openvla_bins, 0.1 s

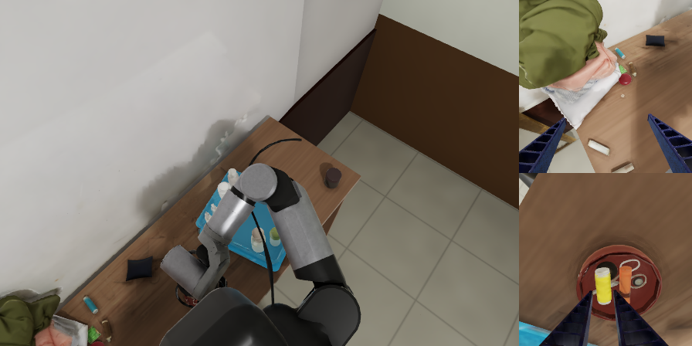R -155 349 990, 1 50 87, -100 7 -2, 29. L -471 577 668, -25 -37 89, 94 -29 15, 103. Camera 1063, -2 -50 -87

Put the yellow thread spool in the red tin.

128 127 125 128 128 128 69 128 128 128 128 128 128 255
